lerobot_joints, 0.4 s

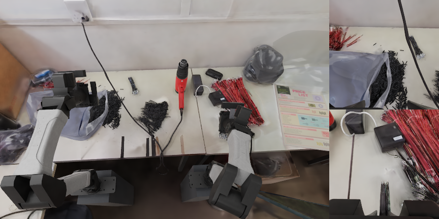R joints -28 61 32 -22 -15 -17, 240 -360 69, 66 -5 -75, -9 -100 -1, 16. L joints 0 72 69 -42 0 -1, 331 270 216, 71 0 -70, 1 -100 2, 74. Camera -109 -43 877, 50 -3 -87, -6 -100 1
{"right_j1.pos": -27.5, "right_j2.pos": 61.1, "right_j3.pos": 31.8, "right_j4.pos": -21.9, "right_j5.pos": -15.0, "right_j6.pos": -17.0, "right_grip.pos": 22, "left_j1.pos": 0.0, "left_j2.pos": 72.2, "left_j3.pos": 69.3, "left_j4.pos": -41.6, "left_j5.pos": 0.2, "left_j6.pos": -1.1, "left_grip.pos": 100}

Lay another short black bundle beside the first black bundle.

{"right_j1.pos": -27.2, "right_j2.pos": 61.2, "right_j3.pos": 32.5, "right_j4.pos": -21.9, "right_j5.pos": -14.5, "right_j6.pos": -16.8, "right_grip.pos": 0, "left_j1.pos": 0.0, "left_j2.pos": 72.2, "left_j3.pos": 69.3, "left_j4.pos": -41.6, "left_j5.pos": 0.2, "left_j6.pos": -1.1, "left_grip.pos": 100}
